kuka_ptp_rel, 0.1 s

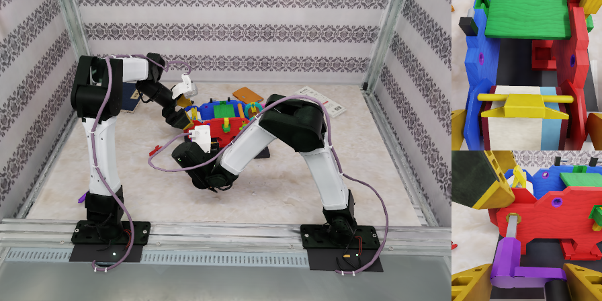R joints 75 117 58 24 63 31, 259 81 85, 96 12 -26, 13 -99 1, 53. L joints -10 109 81 -46 43 66, 379 123 113, 9 -70 -71, -99 -14 2, 91. Camera -534 -14 820, 73 2 -69, 2 -100 0

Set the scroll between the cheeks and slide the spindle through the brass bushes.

R: PTP_REL {A1 -0.72, A2 0.69, A3 -0.59, A4 3.88, A5 -0.50, A6 -1.89}
R: GRIP(11.7)
L: PTP_REL {A1 0.88, A2 -0.73, A3 0.98, A4 -3.94, A5 0.45, A6 2.52}
L: GRIP(93.0)
